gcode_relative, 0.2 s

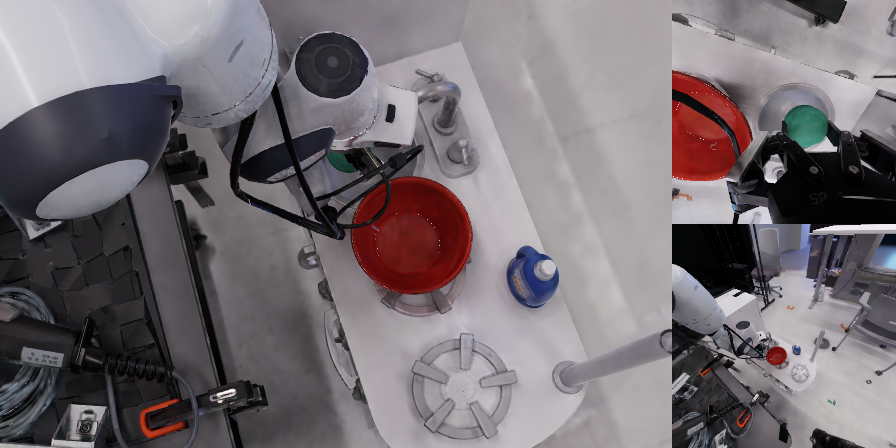R 550 191 57, 8 9 -99, -37 93 6, 58. Camera 440 -183 1130, 6 25 -97, 97 -24 0

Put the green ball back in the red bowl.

G91 G1 X0.0 Y0.0 Z0.0 A-0.2 B-0.1 C0.1 S18.7
